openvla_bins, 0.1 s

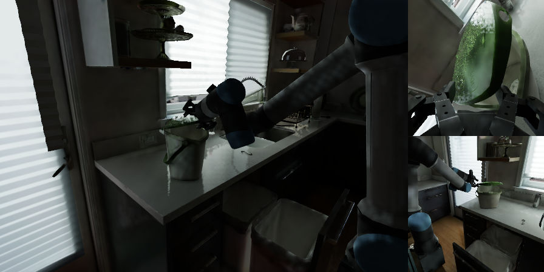R -45 -63 827, -44 22 87, 73 65 20, 59. Camera 479, 3 -95 -30

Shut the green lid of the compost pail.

129 130 129 129 127 130 176
